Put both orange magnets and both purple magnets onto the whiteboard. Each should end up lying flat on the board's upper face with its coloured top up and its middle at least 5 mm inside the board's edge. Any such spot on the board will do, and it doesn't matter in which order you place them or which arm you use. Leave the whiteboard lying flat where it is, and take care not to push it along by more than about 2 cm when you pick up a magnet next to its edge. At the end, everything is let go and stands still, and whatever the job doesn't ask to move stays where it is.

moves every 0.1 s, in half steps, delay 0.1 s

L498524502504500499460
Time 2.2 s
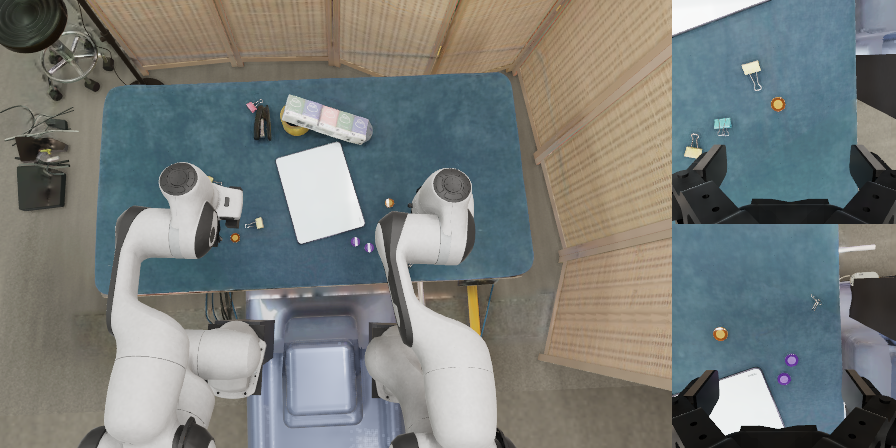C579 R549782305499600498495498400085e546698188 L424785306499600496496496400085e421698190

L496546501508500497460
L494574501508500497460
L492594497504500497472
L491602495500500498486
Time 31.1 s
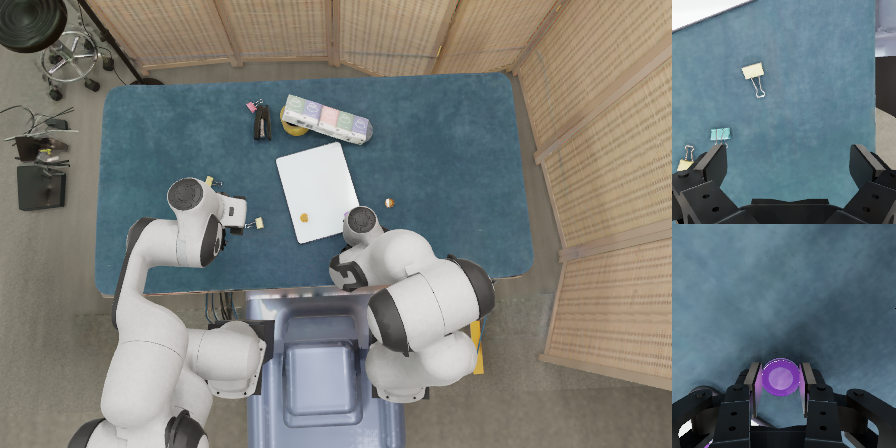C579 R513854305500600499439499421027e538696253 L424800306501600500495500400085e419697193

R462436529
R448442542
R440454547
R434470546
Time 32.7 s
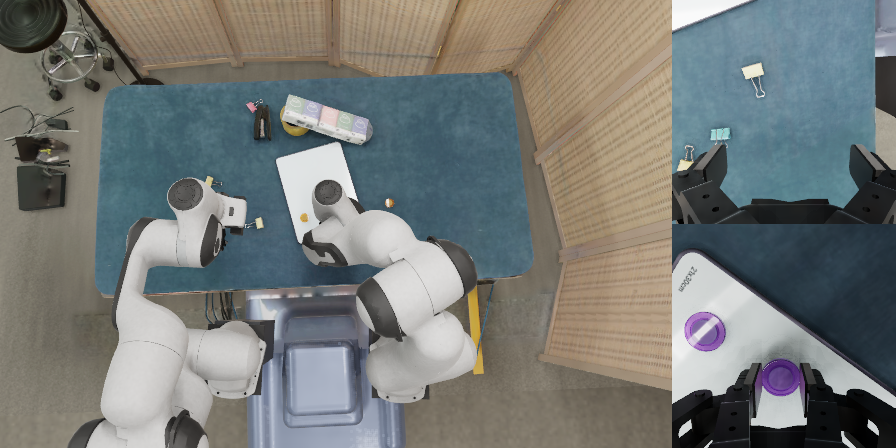C579 R493852320500600497439498421027e533701261 L424800306501600500495500400085e419697193

R493498507
R493494507
R493494507
R493494507
R493494507
R493496509
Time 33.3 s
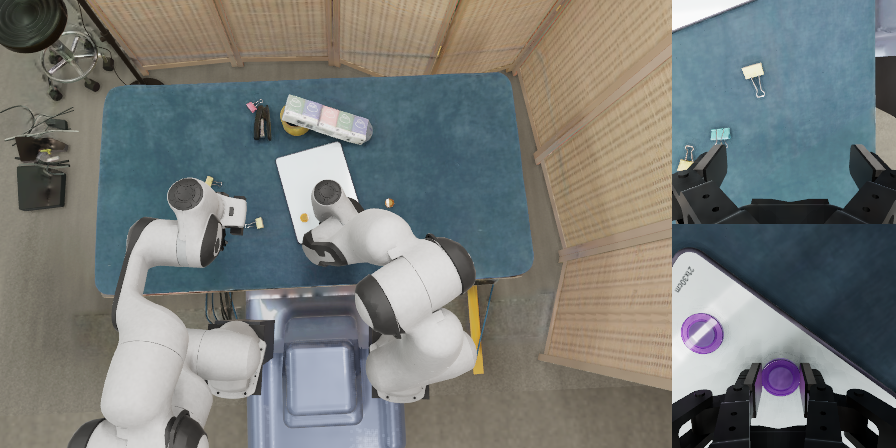C579 R493853320501600497439498421027e532701262 L424800306501600500495500400085e419697193

R495498505
R498500504
hold
hold
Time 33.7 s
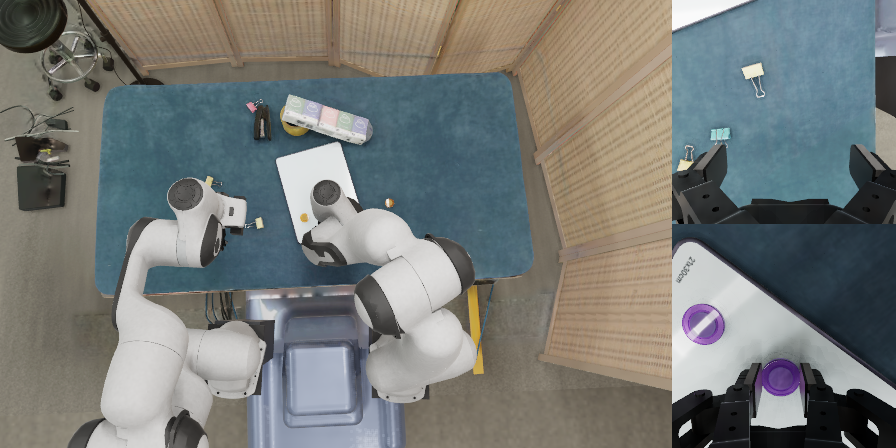C579 R492852321500600499439499420027e532701262 L424800306501600500495500400085e419697193

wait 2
R500498500502500500515
R500498500502500500515
R506478501500500500515
R512456500500500500509
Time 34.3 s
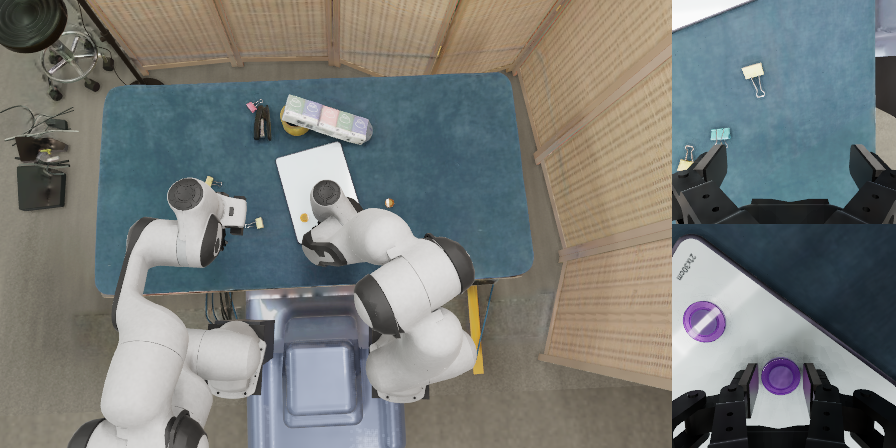C579 R492852321500600499439499420037e532701262 L424800306501600500495500400085e419697193

R539450509
R565448514
R589456515
R601468513
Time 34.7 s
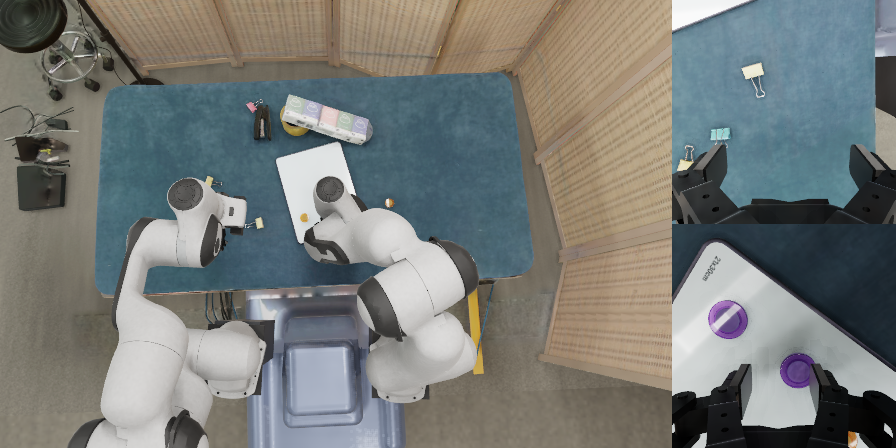C579 R495849325500600501439501421041e534700260 L424800306501600500495500400085e419697193

R604478507
R602482503
R596484502
R594482504
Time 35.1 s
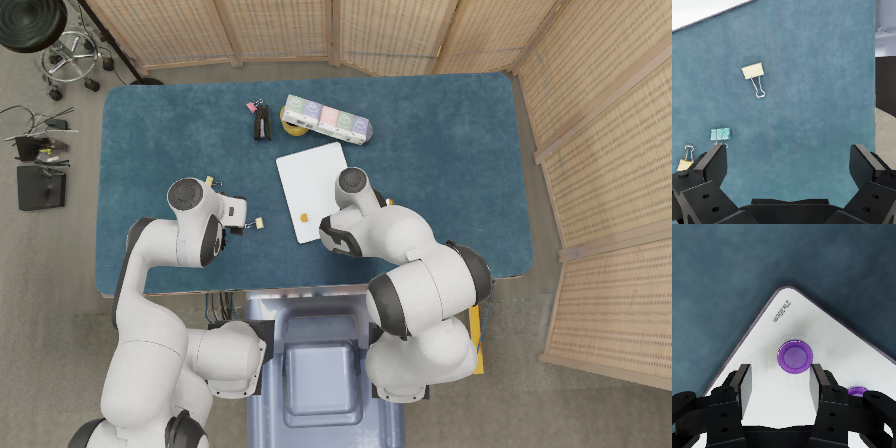C579 R510848330501600501439501421041e538699260 L424800306501600500495500400085e419697193

R592480504
R592480506
R592480506
R586480507
